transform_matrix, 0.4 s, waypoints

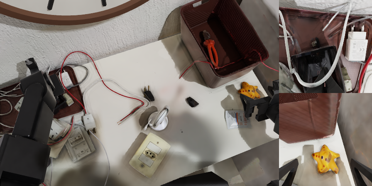R 484 -302 51, 84 8 -53, 9 -100 -1, 98. L 610 361 39, 23 6 -97, 29 -96 1, 2. Base. Camera 237 135 834, 38 -7 -92, -19 -98 0
right matrix: 0.529 0.086 0.844 0.484 0.041 -0.996 0.076 -0.302 0.847 -0.006 -0.531 0.051; gripper: 0.098
left matrix: 0.928 0.294 0.228 0.610 0.288 -0.956 0.061 0.361 0.236 0.009 -0.972 0.039; gripper: 0.002
base: 0.000 0.000 0.000

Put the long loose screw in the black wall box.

right matrix: 0.535 0.064 0.842 0.492 0.029 -0.998 0.057 -0.303 0.844 -0.006 -0.536 0.040; gripper: 0.099
left matrix: 0.928 0.295 0.226 0.610 0.289 -0.955 0.062 0.362 0.234 0.008 -0.972 0.039; gripper: 0.017
base: 0.000 0.000 -0.001
